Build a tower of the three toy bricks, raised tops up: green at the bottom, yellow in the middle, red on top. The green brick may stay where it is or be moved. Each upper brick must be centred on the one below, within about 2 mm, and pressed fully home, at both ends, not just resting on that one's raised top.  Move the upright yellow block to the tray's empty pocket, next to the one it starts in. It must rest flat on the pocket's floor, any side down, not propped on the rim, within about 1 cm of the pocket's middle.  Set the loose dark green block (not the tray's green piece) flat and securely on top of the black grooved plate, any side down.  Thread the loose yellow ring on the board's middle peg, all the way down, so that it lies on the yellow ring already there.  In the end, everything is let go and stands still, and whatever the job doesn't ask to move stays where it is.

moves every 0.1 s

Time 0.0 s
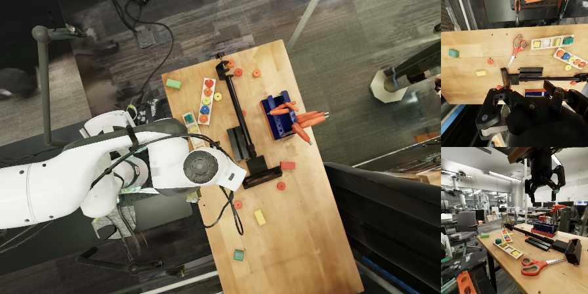C587 R499707244513599500476504597081e374614227

R507508490500507501500
R514516480500514501500
R521524471500520502500
R526528465500523502500
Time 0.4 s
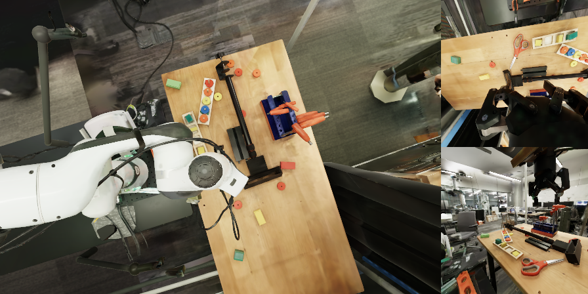C587 R501711239512599499488503599081e378613228

R529529463500524502470
R530528462500524502470
R531527462499524502474
R531527462499524502483
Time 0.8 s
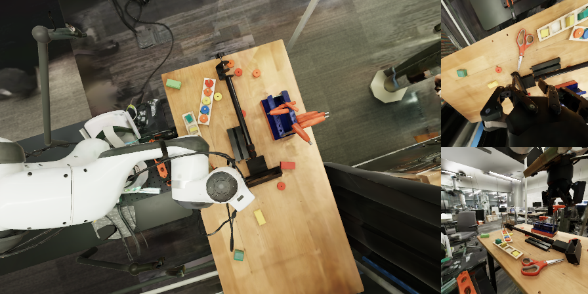C587 R507720229509600498511501599055e390611230

R532527462499524502492
R532527462499524502500
R532527462500525502500
R531528462500525502500
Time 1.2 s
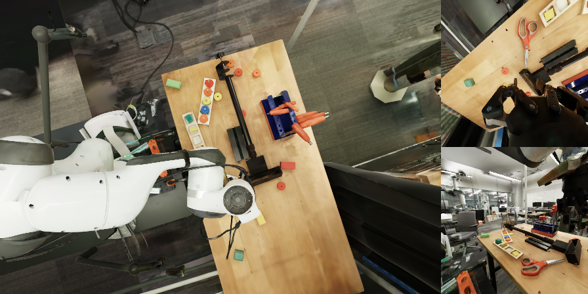C587 R514728219506600497534501594051e402611230

R531528462500525501500
R531528463500525501500
R531528464501525501500
R531528464502525501500
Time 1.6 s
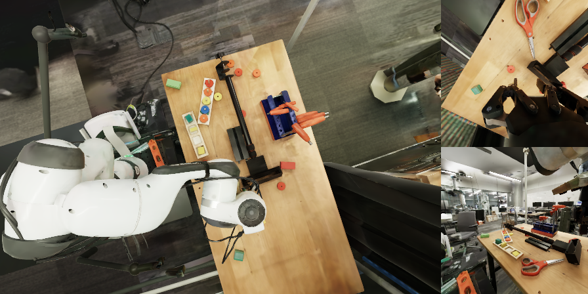C587 R520735210503600496553502585051e414613229

R532529464502525501500
R532529464502525501500
R532529465502525501500
R532530465502525501500
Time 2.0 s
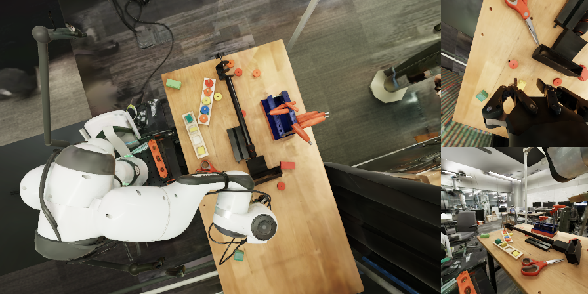C587 R528744199501600497573501568051e427618227

R531528467502524500500
R529525470502521500500
R525521474502518500500
R519514482501513500500
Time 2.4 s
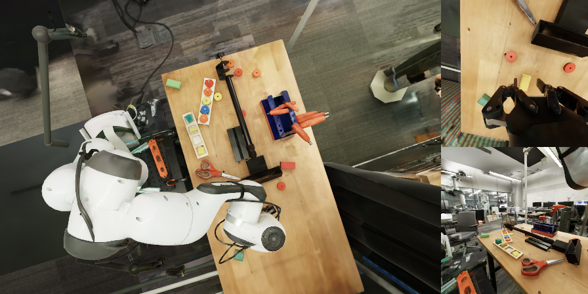C587 R534751191500600499585501553051e437623225

R516511485501510500500
R514508488501508500500
R512507488501508500500
R511507488501507500500
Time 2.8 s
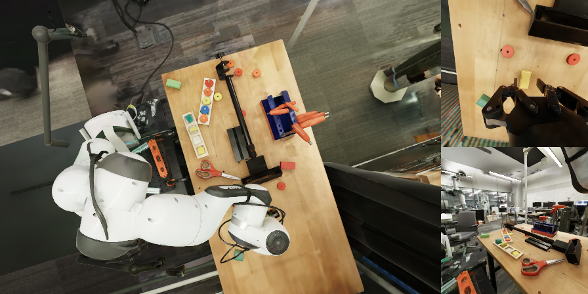C587 R537754188500600499588501548051e441626224

R509507489501507500500
R508506490501506500500
R508506491501506500500
R508506491501506500500
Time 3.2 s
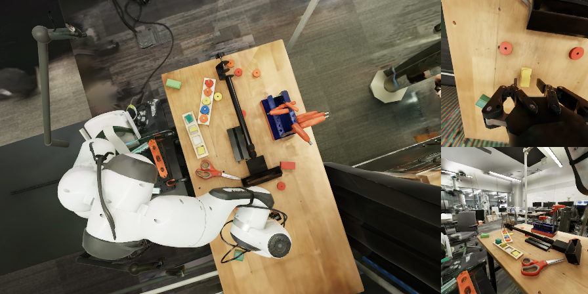C587 R538756186500600499590501544051e444628223

R507504493501505500500
R505502495501504500500
R504501496501503500500
R503500497
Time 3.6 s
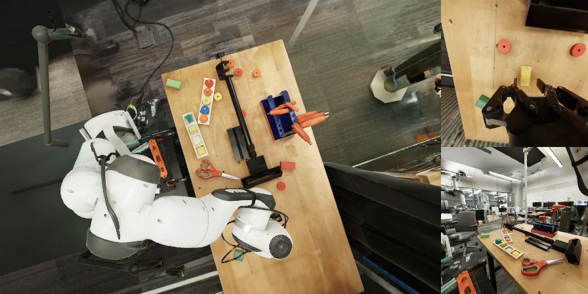C587 R539757185500600499591501542051e445629223

R502500498
R502500498
R501500498
hold
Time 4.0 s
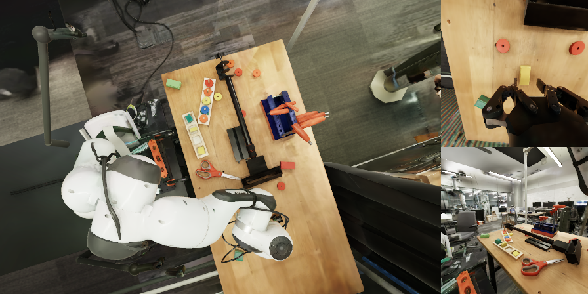C587 R540757184500600500591500541051e445629223

hold
hold
hold
R499499501
hold
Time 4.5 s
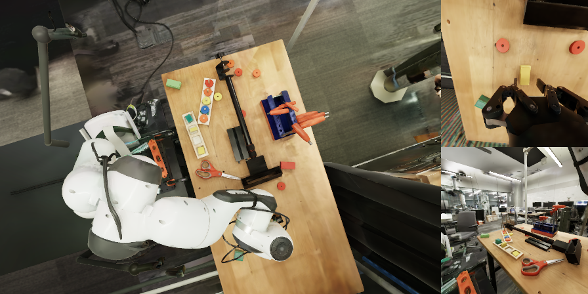C587 R540757184500600500591500540051e446629222

hold
hold
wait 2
R501510500
R502521499
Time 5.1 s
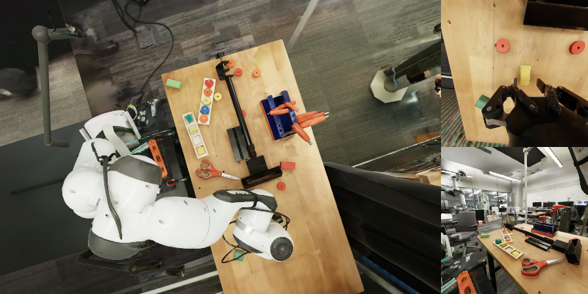C587 R540757184499600500592501540051e446630222

R502527499
R504530499
R506525498
R507519498499498497500
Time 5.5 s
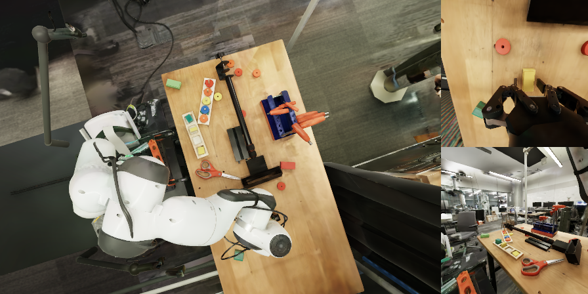C587 R539765184497600501592503539051e449633222

R508511499499498497500
R508505499500498496500
R508502500500498496500
R507501499500498496500
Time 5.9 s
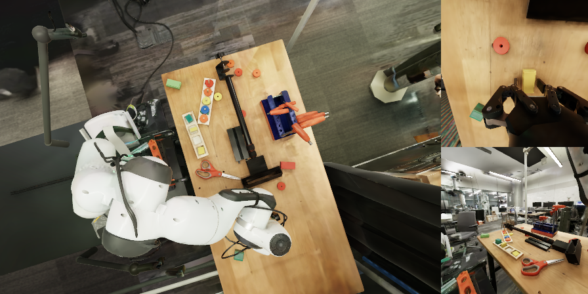C587 R539766184497600501592503539051e451634222

R506502499499498497460
R506502499499498497460
R504502500500498497460
R502502500500498498461
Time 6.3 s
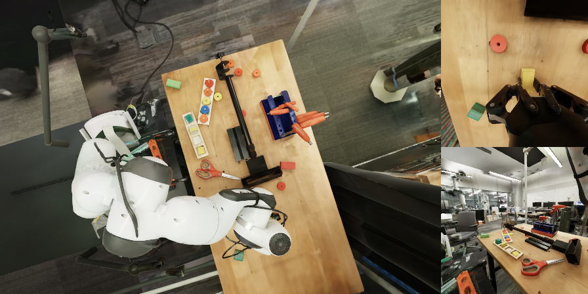C587 R541766184499600500592501540031e451634222

R499502500500498499468
R498502500500499500469
R497502501500500500469
R497502501
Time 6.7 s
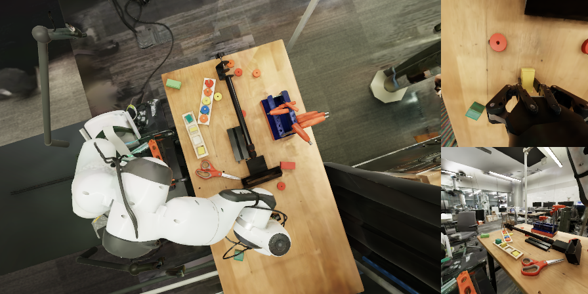C587 R541766184500600500591500541031e450634222

R497502501
R497502501
R497502501
R497490501
R497478501
R492466508500499500490
R487456515500497501490
R478456527500495502490
R470461536500494503490
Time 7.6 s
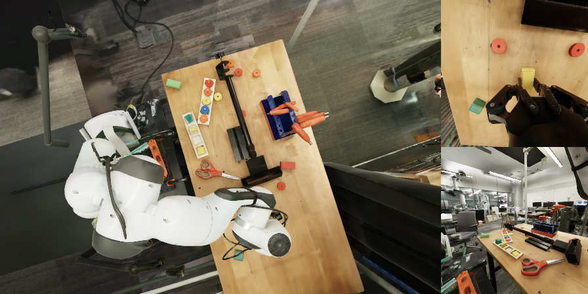C587 R542760186502600500591498542031e447630222

R464467541500493503490
R460472542499493503490
R459474542499493503490
R460475541499493502490
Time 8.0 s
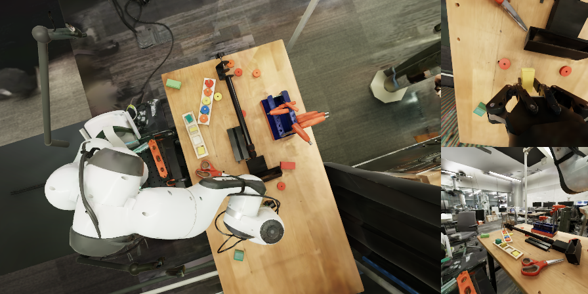C587 R533754199501600502586498551031e437623227

R462478541498494502490
R463480541498494501490
R464484541498495501490
R465487541498495500490
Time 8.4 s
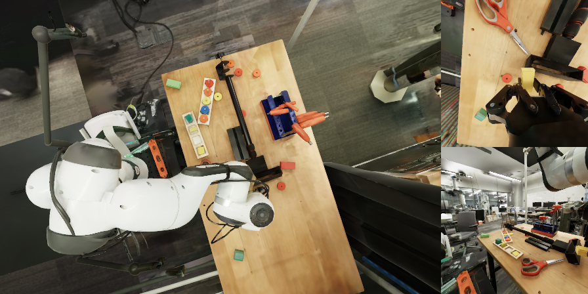C587 R524751212499600502582499558031e429618229

R466488540498495500490
R466489539498495499490
R467489539498496499490
R467489538498496499490
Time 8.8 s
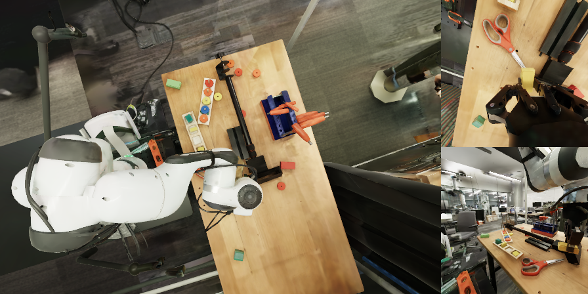C587 R516751225499600502577499564031e421615231

R468490538497496499490
R468490538497495499490
R469490539498495499490
R469490539498496499490
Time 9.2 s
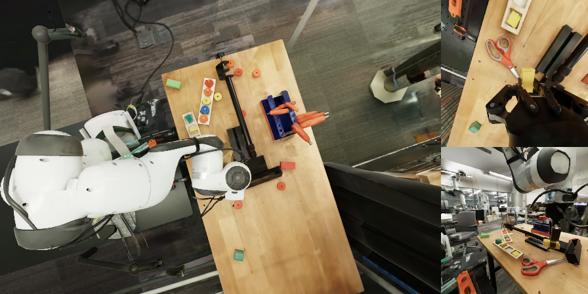C587 R507751237499600502572500569031e415613233

R469490538498496499490
R470490537498496499490
R470491537498495498490
R471491537498495498490
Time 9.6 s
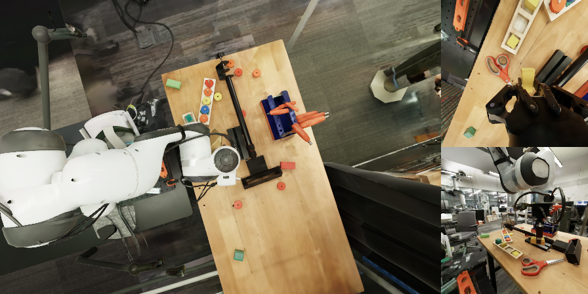C587 R499751249498600502567500575031e409612234

R471491538498496498490
R471491538498496499490
R471491538498496499490
R472491538499496498490
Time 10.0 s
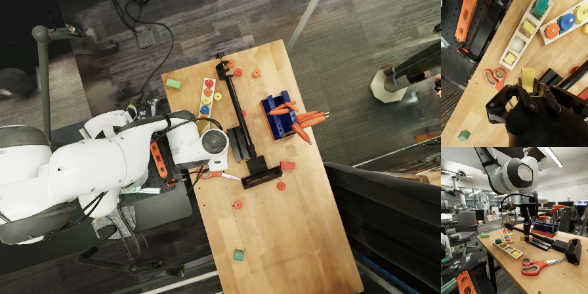C587 R491751261498600501561500579031e404611236

R472491539499496498490
R472492539499496498490
R471492540500496499490
R472492541500497499490
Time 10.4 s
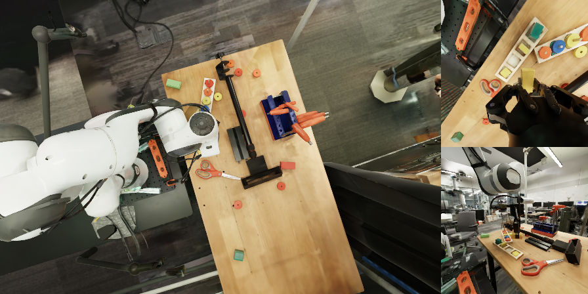C587 R483751273499600500554501584031e400611237

R472492541500497499490
R472492541500497499490
R472492541500496499490
R472493541500496499490
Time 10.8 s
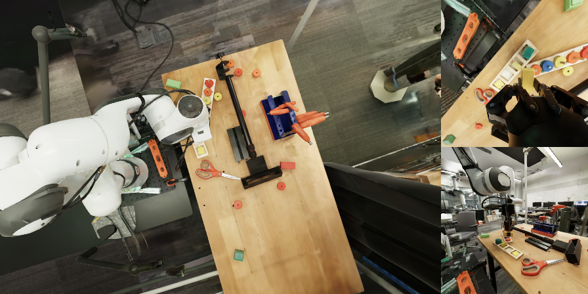C587 R475751285499600500548501588031e398611238

R473493541500497499490
R473493541500497499490
R473493542500497499490
R474493543500497499490
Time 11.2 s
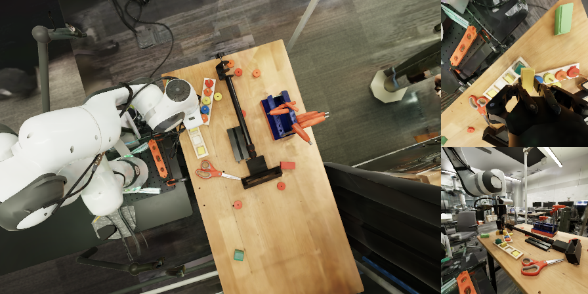C587 R467751295499600500542501591031e396611239

R474493544500497499490
R475493545500496500490
R476495546501496500490
R476497547500496501490
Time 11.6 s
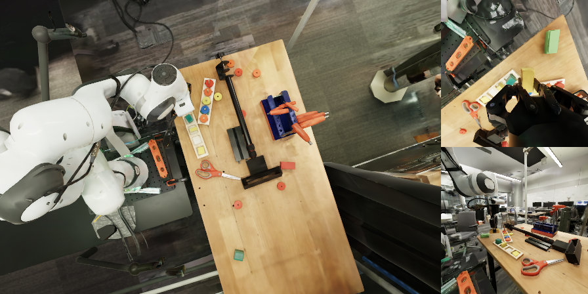C587 R458750308501600500534500594031e395611241

R476498548500497501490
R476499549500497501490
R478499546500497501490
R481499542500497500490
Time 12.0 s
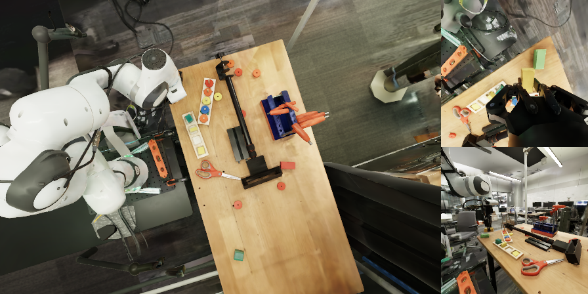C587 R450751320500600501528499596031e397612245

R485498536
R492498526
R494497522499500499490
R496497519
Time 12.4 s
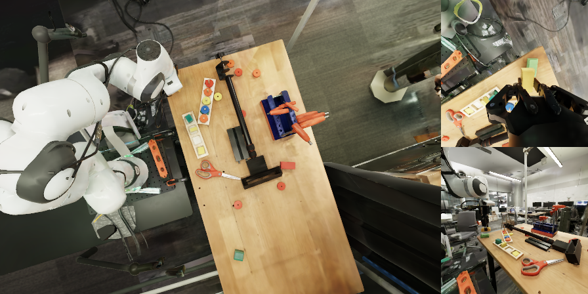C587 R446752327499600501525499597031e400612247

R496497518
R496497517498501499490
R497497516
R497496516
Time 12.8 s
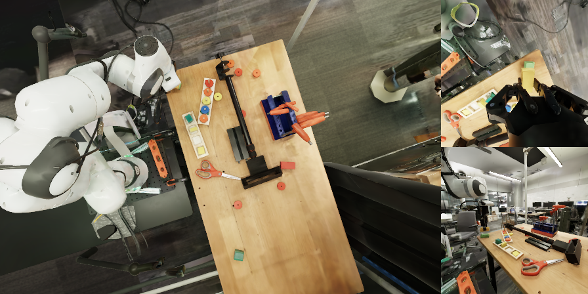C587 R444752330499600501524499597031e401613249

R497496515498501499490
R497496514
R498496511
R500496508
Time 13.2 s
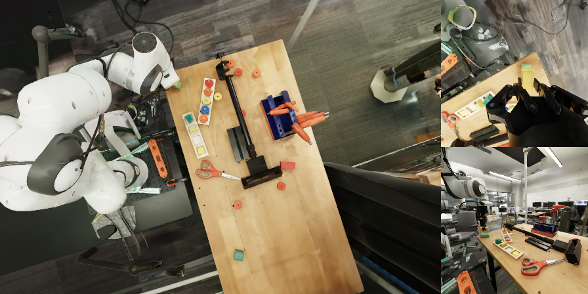C587 R443752332499600501523499597031e402613250

R501495506
R502495505
R502495505
R501495504
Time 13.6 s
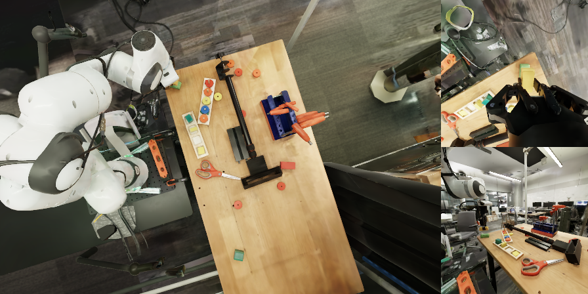C587 R443752334500600501524499597031e402613250

R501497501
R501498499
R501499498
R501500498
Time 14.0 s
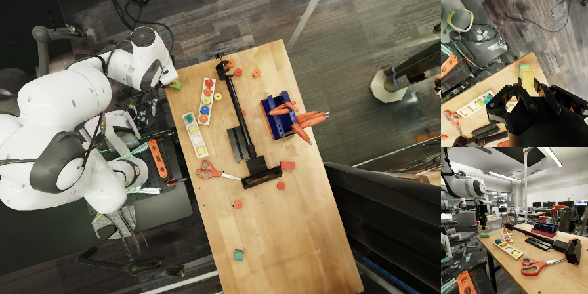C587 R443751334500600500525500597031e403613250

hold
hold
hold
hold
R500509500
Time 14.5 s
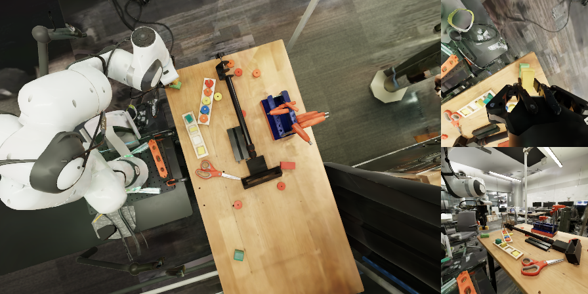C587 R443751334500600499525501597031e403613251

R501515500
R501520501
R501521504
R502519506503501500490
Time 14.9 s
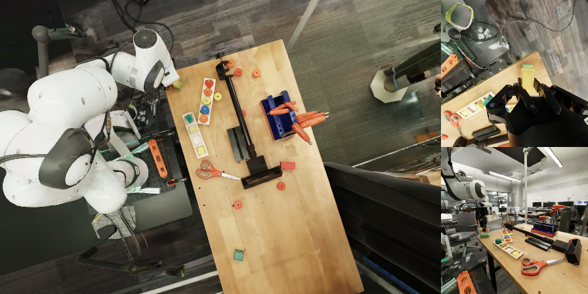C587 R443755333500600497525503597031e405614252

R502513507503501500490
R502511507503501500490
R502509507504500499490
R501510507504500499490
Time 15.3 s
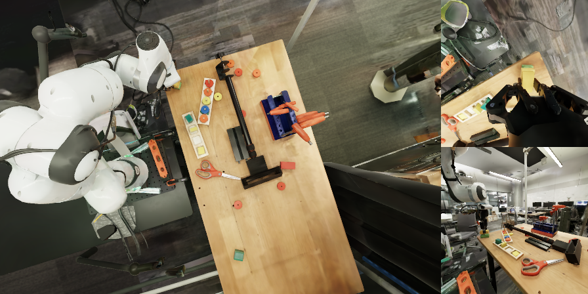C587 R443759333499600497525503597031e409615255

R501511506504500499490
R500510505503500499490
R500508505503500500490
R500505505503500500490
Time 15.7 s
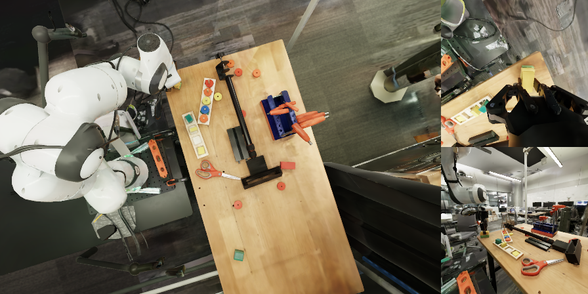C587 R443761333499600497525503597031e411616256

R500503505503500499490
R500503505503500499490
R500503505503500499490
R500502503
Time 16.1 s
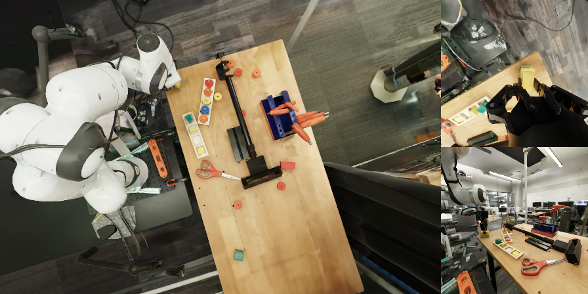C587 R443761334500600498525501597031e411616256

R500502501
hold
R499502498
R499501498
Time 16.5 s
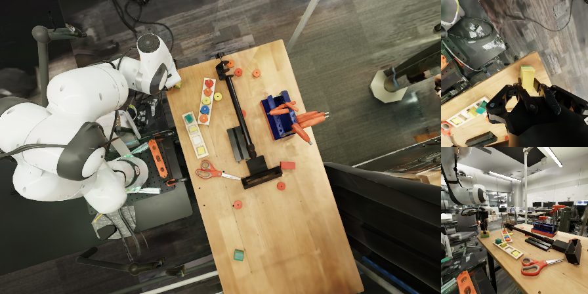C587 R444761335500600500525500597031e411616256

R499501498
R499501498
R499501498
R499501498
R499501498
R499501498
R499504499
R500507500
R500508500
R500507500
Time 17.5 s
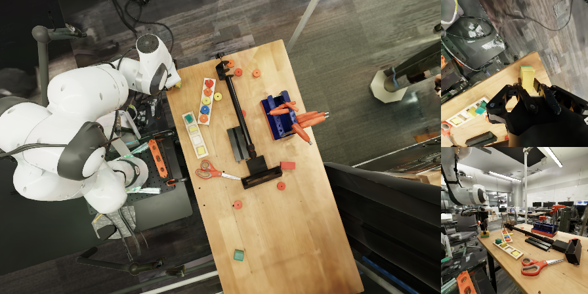C587 R444762335501600500525500597031e411616257

R500507500
R500504499
R500504499
R500504499
R500504499
R500504499
R500504499
R500504499
R500504499
R500504499
R500504499
R500504499
R499504499
R500504499
R500504499
R500504499
R499502499
R499501499
R500501499500501501522
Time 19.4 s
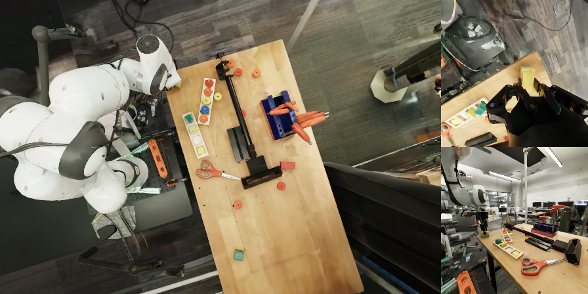C587 R444762335501600500525500597031e412616257

R500501499500501501522
R499501499500501501522
R500499500500500501515
R500496501500500501506
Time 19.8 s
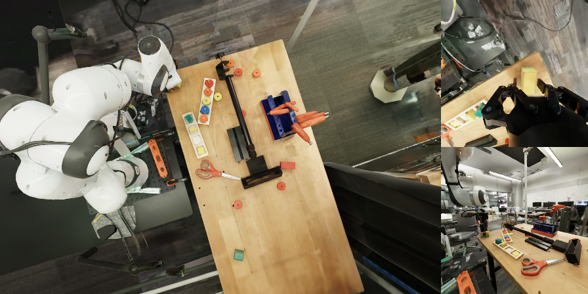C587 R443764335500600500525500597053e413617258

R501495501
R501495501
R501495501
R501495501
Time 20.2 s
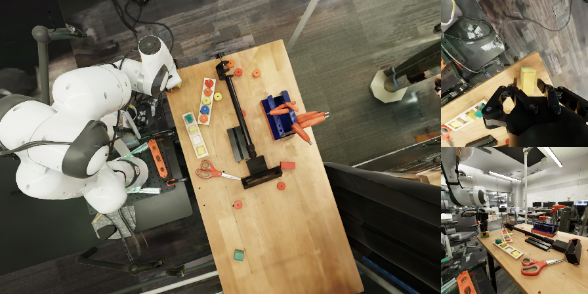C587 R443763335500600500526500597053e413617257

R501495500
R500497499
R500498498
R499488497
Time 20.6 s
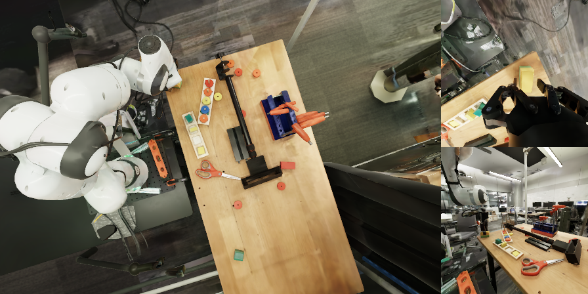C587 R444762336500600501525499597053e412617257

R499478497
R504467496
R510460495
R522466490499499499500
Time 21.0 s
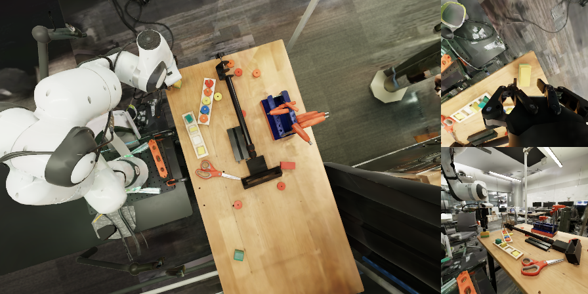C587 R445754335499600501525500597053e407614253

R532475487
R539486485499498499500
R543493484
R544497485499498501500
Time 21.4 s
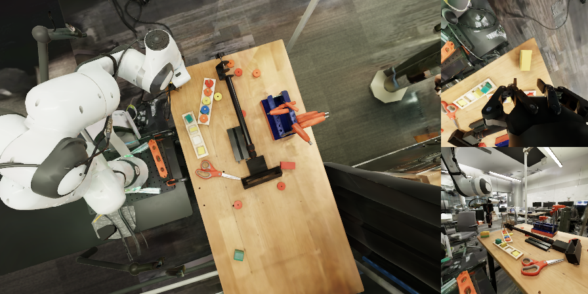C587 R454748332501600501523499597053e405613250

R544497486
R544498487499498501500
R544499489
R544502489499498501500
